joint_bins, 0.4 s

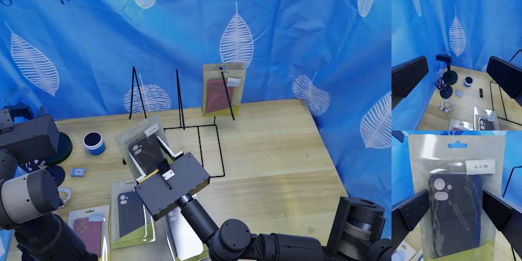R joints -42 100 11 -85 -37 50 77, 473 122 233, 81 59 3, 59 -81 0, 72. L joints 27 111 92 111 -139 106 3, 475 376 364, 86 31 -42, 34 -94 1, 86. Camera 78 4 867, 58 -1 -81, -1 -100 0

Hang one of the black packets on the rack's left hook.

130 133 130 137 128 123 129 181 128 128 128 128 128 128 128 255
